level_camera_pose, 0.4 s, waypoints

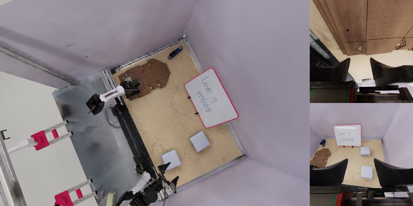R 109 1036 -303, 83 21 51, 51 6 -86, 89. L -169 1443 199, 8 100 4, 92 -9 37, 70. Camera 1490, 0 100 9, 100 0 0
R527759174583521551551506414089 L458861300508600504592491537070

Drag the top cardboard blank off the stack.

L455863298500600500592500540071
